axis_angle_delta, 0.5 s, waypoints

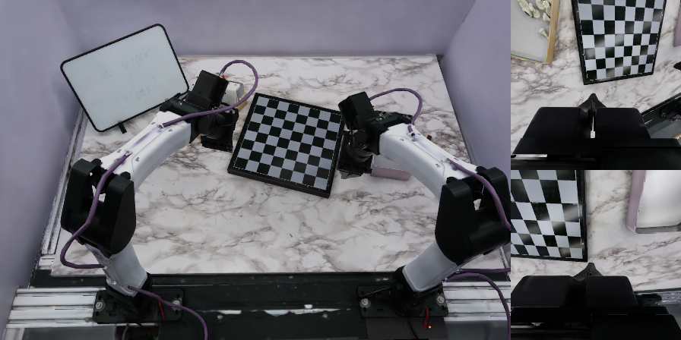R 301 -196 82, 30 0 -95, -25 -97 -7, 0. L 355 93 127, 40 -37 -84, -36 -90 23, 0. Camera -169 45 953, 48 -1 -88, -2 -100 1

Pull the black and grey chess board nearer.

right position: 1.6 -0.5 -1.6; rotation: -0.34 0.87 -0.35 7.1
left position: 3.6 1.1 -3.6; rotation: 0.83 0.56 0.07 14.8
